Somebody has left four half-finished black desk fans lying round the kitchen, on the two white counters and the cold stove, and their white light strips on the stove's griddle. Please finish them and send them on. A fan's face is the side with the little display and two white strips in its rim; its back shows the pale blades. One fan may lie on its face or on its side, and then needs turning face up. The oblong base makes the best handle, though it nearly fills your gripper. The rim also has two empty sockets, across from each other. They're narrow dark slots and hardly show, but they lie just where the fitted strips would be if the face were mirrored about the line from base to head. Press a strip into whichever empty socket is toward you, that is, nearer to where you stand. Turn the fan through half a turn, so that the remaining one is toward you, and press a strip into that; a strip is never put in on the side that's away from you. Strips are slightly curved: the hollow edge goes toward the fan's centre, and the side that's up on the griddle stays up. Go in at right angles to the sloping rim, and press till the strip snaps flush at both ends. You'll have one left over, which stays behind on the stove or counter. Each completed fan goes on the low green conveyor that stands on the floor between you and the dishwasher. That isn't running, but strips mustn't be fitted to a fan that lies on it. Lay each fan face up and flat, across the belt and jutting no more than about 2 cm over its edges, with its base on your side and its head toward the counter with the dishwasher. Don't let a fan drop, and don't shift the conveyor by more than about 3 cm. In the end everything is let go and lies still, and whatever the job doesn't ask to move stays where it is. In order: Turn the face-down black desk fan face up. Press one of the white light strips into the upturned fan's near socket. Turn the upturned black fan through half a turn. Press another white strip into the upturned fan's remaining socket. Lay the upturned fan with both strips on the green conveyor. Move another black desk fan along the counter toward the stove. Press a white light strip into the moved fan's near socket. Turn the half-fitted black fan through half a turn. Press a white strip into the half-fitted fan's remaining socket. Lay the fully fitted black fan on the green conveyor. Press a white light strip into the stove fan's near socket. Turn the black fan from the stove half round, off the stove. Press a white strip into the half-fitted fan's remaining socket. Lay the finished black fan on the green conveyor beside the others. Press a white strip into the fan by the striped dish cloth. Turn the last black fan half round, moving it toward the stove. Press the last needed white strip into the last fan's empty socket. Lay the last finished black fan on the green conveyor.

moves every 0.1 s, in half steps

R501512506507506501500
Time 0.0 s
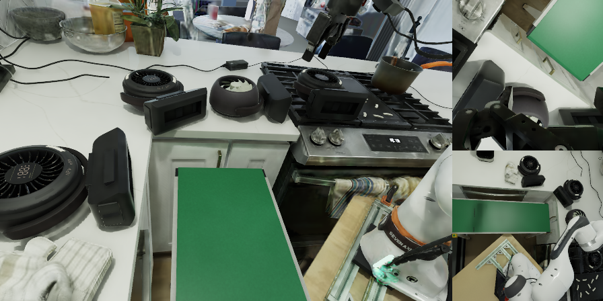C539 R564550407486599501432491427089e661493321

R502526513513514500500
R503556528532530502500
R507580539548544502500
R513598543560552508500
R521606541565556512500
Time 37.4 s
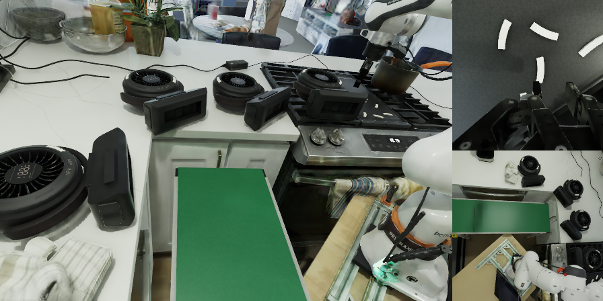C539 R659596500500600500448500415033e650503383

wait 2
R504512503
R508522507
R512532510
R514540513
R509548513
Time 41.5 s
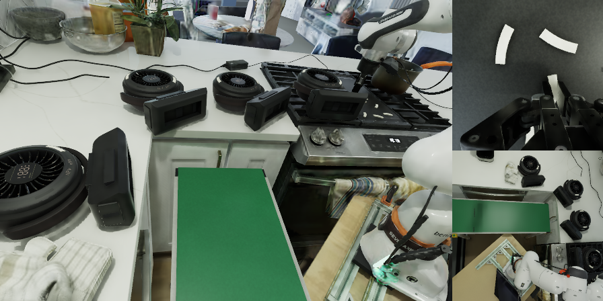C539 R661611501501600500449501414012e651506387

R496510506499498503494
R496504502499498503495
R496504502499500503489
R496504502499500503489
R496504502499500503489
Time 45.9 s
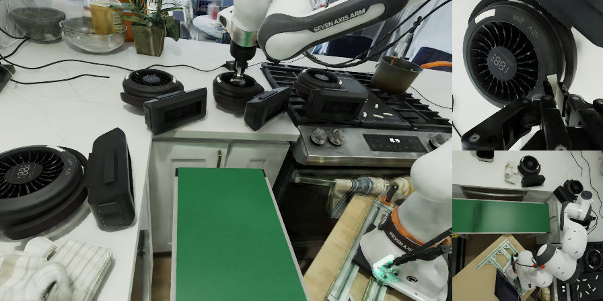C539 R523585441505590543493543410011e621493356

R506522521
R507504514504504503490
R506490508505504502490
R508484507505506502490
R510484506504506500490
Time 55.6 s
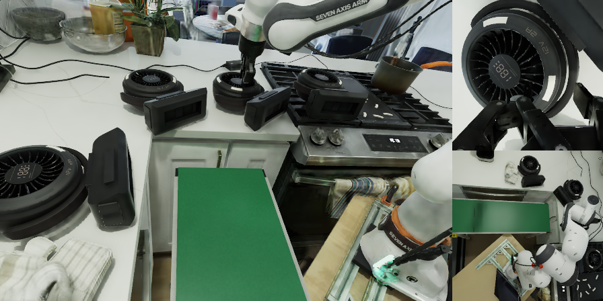C539 R529583443503594535513534407055e623492354

R571476486469440484538
R589488486462428483529
R584494484466434486519
R596498480462426488509
R579498478468436494500
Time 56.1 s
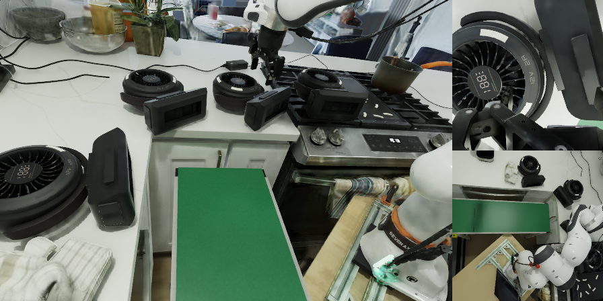C539 R543581444502599515552512415089e626491351

R589500477462426497500
R570498475470440499500
R547514478479458502500
R522528477487476502500
R507526474492486502500
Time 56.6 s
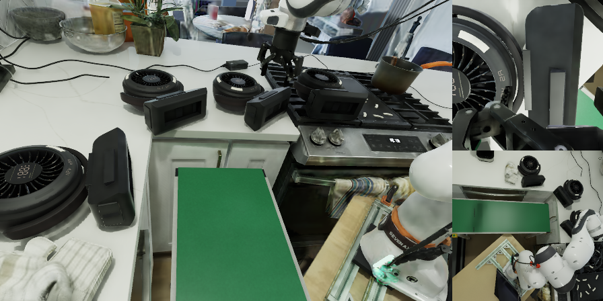C539 R554584443502600502573500432089e627491351

R502518477495490503500
R495508482496492505500
R493502486496494506500
R491500487498494505500
R492500488498496505500
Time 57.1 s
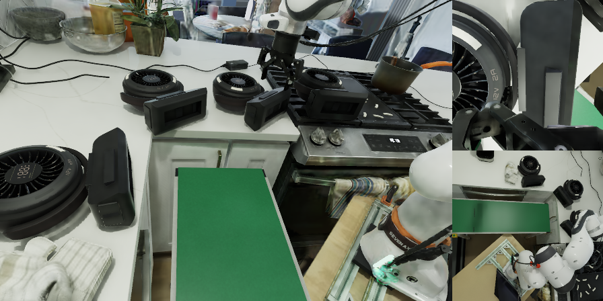C539 R554586442502600500575499433089e627491351

R495500489
R498500492
R501498493
R503496496
R504496498
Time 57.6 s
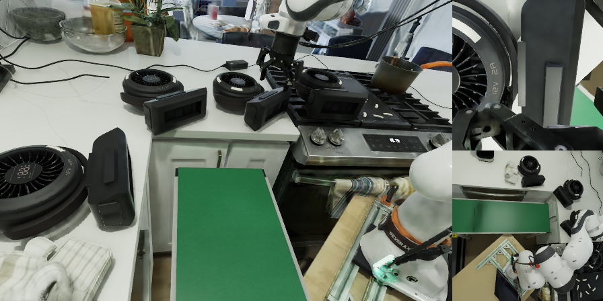C539 R554586440500600500576500434089e627491350

hold
hold
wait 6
R496508505
R495514507
R494520510497498499500
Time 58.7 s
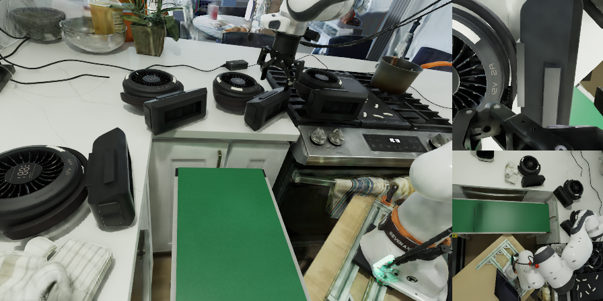C539 R554586441500600500575500434089e628491350

R494524510
R494534510
R494542510
R497546508
R499546507
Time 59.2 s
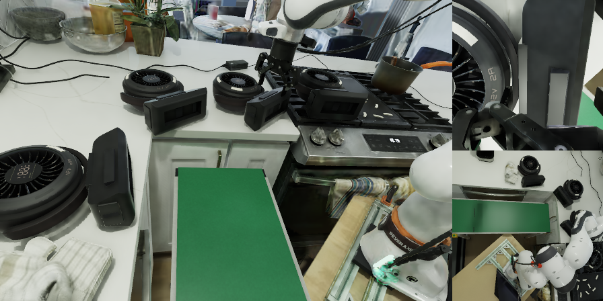C539 R553592441499600499575500434089e627491353

R501538506
R501532506
R501528506
R501526506
R501522506
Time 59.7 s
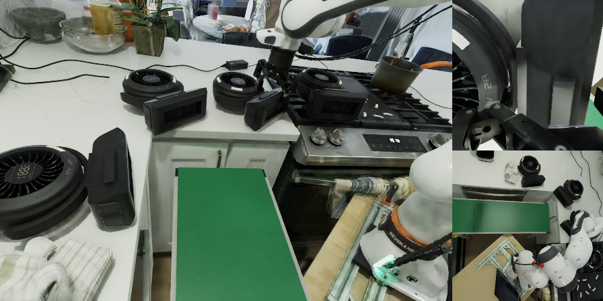C539 R553597441499600498576500435089e627492354

R502522508
R502522508
R500518509
R499514507
R499510507
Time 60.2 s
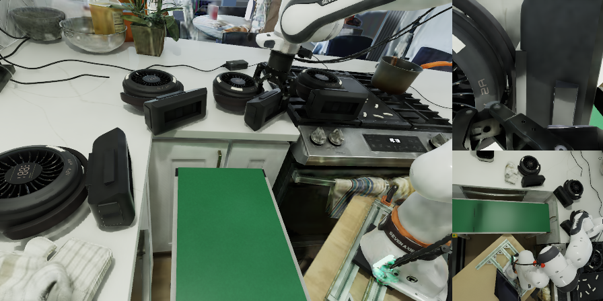C539 R553599441499600498576500435089e626492355

R499506507
R499506507
R499506507
R498504505
R497504504
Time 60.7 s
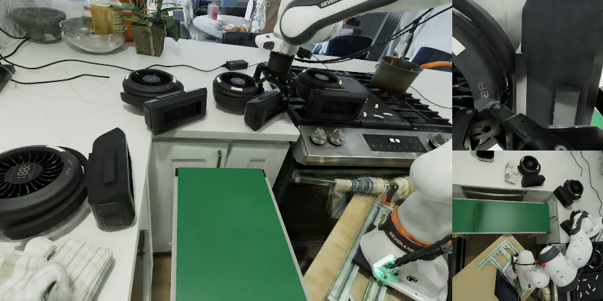C539 R554600441500600499576499436089e626492356

R496500502
R496498502
R496496502
R497496504
R499498503
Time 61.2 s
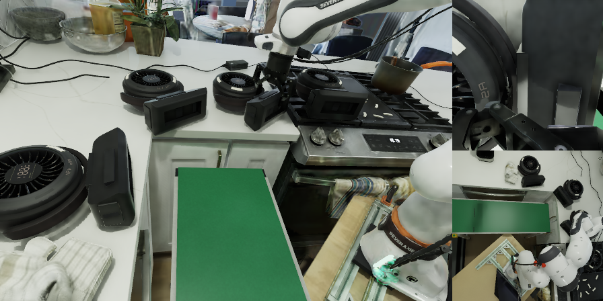C539 R554600441500600499576499435089e626492356

hold
hold
hold
hold
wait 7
R499498503501500502460
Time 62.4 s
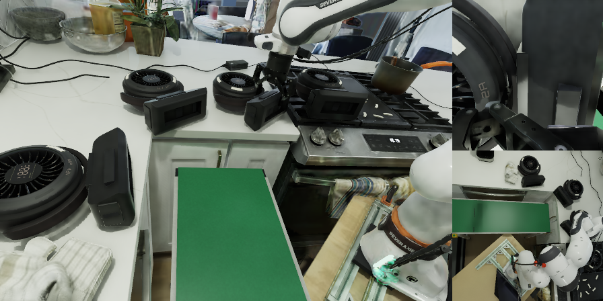C539 R553600441501600499576499435087e626492356

R499500503501500502460
R501500502501500502460
R497506504503500501460
R498504501503500501460
R498506501503500501460
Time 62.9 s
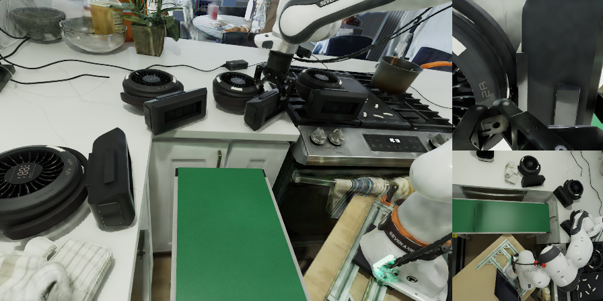C539 R554599441501600499576498435077e626492357

R498480501
R498454501
R489424510503530501490
R480394517503560501490
R476374519500588500490
R474366520499602498490
R473368518496610497490
